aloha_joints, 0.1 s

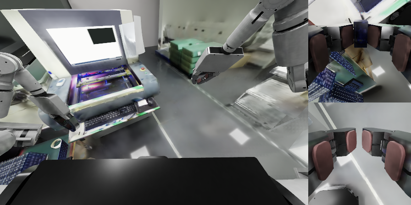R joints 4 61 44 -91 65 122 51, 592 -323 553, 47 -5 -88, -12 -99 -1, 23. L joints -128 -48 102 -113 -78 139 -34, 346 564 327, -20 -8 -98, -20 -97 12, 24. Torso joints 135. Base. Camera 59 -2 919, 67 -2 -74, -1 -100 1
[-2.240, -0.837, 1.782, -1.964, -1.359, 2.426, -0.596, 0.24, 0.075, 1.070, 0.772, -1.590, 1.129, 2.133, 0.891, 0.22, 0.135, 0.000, 0.000, 0.000]

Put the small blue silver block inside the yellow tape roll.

[-2.151, -0.718, 1.677, -1.959, -1.381, 2.395, -0.523, 0.23, 0.075, 1.071, 0.772, -1.590, 1.129, 2.133, 0.891, 0.22, 0.135, 0.000, 0.000, 0.000]
